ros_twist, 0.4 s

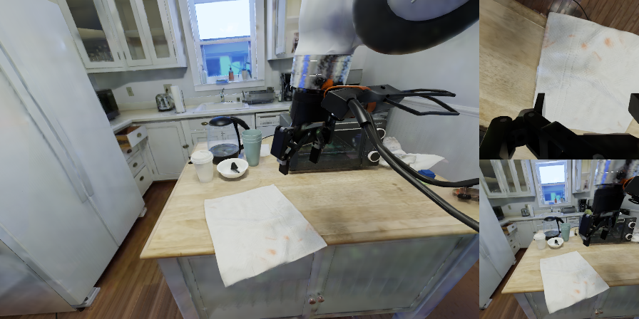R 490 162 203, 9 3 -100, 16 99 4, 88. Camera 304 469 409, 71 -54 -46, -64 -77 -7

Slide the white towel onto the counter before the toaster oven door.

twist: {linear: {x: 0.071, y: -0.006, z: -0.118}, angular: {x: 0.00, y: 0.10, z: -0.18}}
gripper: {position: 0.088}
